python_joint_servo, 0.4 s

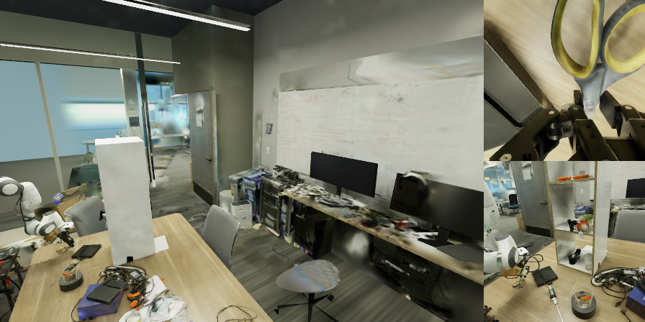R joints 27 46 0 -126 -17 189 10, 494 293 54, 24 14 -96, -57 82 -2, 21. Camera 850 -1805 1152, 50 83 -24, 86 -51 0
arm.servo_j([0.479, 0.811, -0.005, -2.197, -0.296, 3.307, 0.166])
arm.gripper.move(0.021)

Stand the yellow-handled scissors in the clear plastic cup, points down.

arm.servo_j([0.451, 0.763, 0.020, -2.236, -0.302, 3.274, 0.160])
arm.gripper.move(0.000)
